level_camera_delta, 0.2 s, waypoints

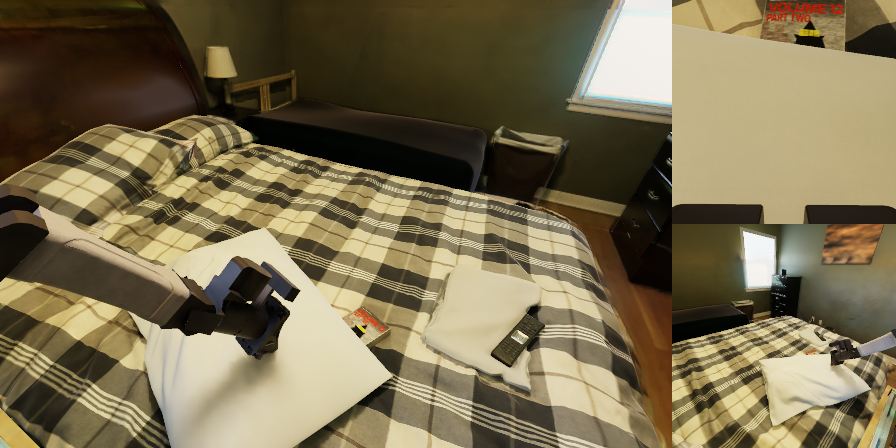R -102 575 428, 50 74 45, 68 -1 -74, 0. Camera 728, 2 54 84, 100 -5 0

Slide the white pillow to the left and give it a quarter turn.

R404529484494483515500
